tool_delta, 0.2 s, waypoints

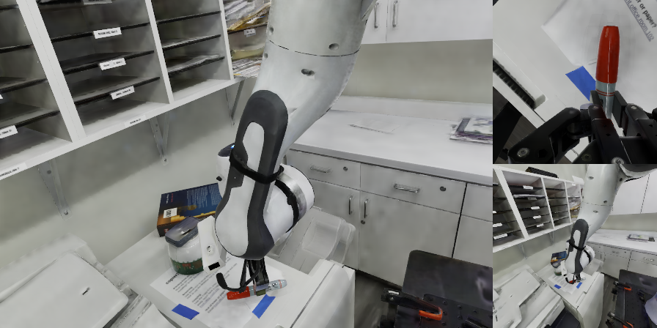R -47 574 516, 0 100 0, -21 0 98, 18. Camera 622, -6 46 89, 99 13 0

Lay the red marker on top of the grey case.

R523536430500499485482
